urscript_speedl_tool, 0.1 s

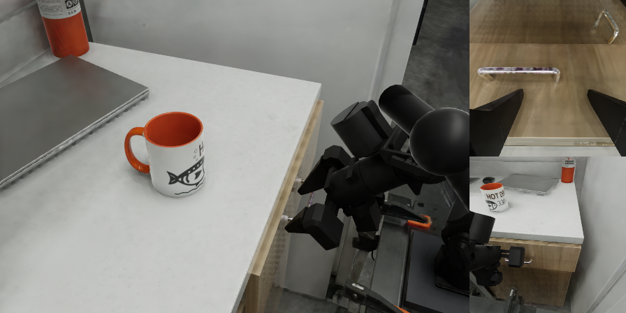R 106 544 499, -65 73 23, -34 0 -94, 86. Camera 644, 0 65 76, 100 0 0

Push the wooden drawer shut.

speedl(in_tool([-0.040, -0.003, 0.053, -0.01, -0.37, 0.00]), a=5)
rq_move(0)
